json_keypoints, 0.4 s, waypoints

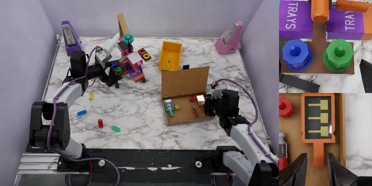R 265 -281 61, 77 12 -62, 16 -99 0, 21. L 388 163 168, 53 -80 -27, -83 -56 3, 83. Camera -175 60 936, 50 -1 -87, 0 -100 1
{"right": {"points": [172.2, -295.9, 135.0, 261.8, -260.7, 60.5, 268.5, -301.2, 60.7]}, "left": {"points": [323.8, 259.7, 200.7, 344.8, 134.5, 170.0, 430.3, 192.3, 166.4]}}

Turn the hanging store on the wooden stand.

{"right": {"points": [172.1, -295.8, 135.1, 261.7, -261.1, 60.5, 268.2, -300.4, 60.6]}, "left": {"points": [329.1, 256.6, 201.5, 349.7, 130.8, 172.0, 436.5, 188.4, 170.9]}}
